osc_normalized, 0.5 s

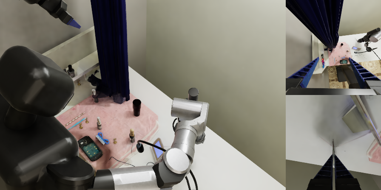R 527 -194 42, 12 3 -99, -29 96 -1, 7. L 344 219 539, 58 -9 -81, -15 -99 0, 103. Camera -113 -574 1208, 45 45 -77, 71 -70 0

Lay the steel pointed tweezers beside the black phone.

[-0.097, 0.331, 0.235, -0.052, -0.057, 0.553, 1.00, 0.000, 0.000, 0.000, 0.000, 0.000, 0.000, -1.00]
